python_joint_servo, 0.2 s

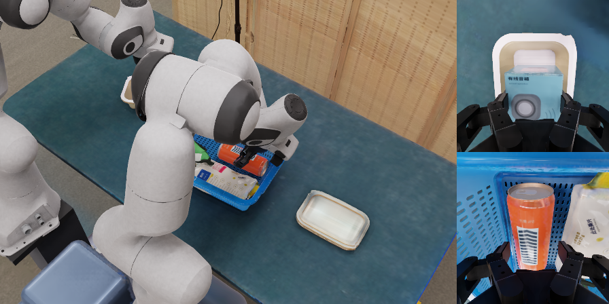R joints 1 17 8 -137 50 148 0, 480 -121 67, 0 44 -90, -99 -14 -7, 66. L joints 1 14 1 -137 3 154 15, 516 275 89, 5 3 -100, -86 -50 -6, 62. Camera -243 -624 1204, 49 38 -79, 61 -79 0
right.servo_j([0.025, 0.300, 0.134, -2.394, 0.870, 2.590, 0.005])
right.gripper.move(0.066)
left.servo_j([0.018, 0.248, 0.026, -2.389, 0.051, 2.688, 0.256])
left.gripper.move(0.062)

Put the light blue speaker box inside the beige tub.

right.servo_j([0.024, 0.367, 0.143, -2.362, 0.899, 2.629, -0.031])
left.servo_j([0.017, 0.293, 0.027, -2.393, 0.052, 2.762, 0.253])
left.gripper.move(0.022)
